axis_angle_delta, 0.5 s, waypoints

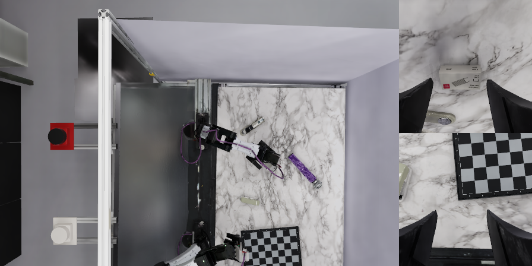R 195 -261 193, 79 1 -62, 2 -100 0, 67. L 299 193 26, 17 -16 -97, -67 -75 0, 74. Camera 52 286 1995, -3 0 -100, 100 1 -3

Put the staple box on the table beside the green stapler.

right rotation: -0.52 0.84 0.18 0.4; gripper: 6.8
left position: -0.1 -0.1 -0.7; rotation: -0.02 -0.98 -0.19 1.2; gripper: 4.6
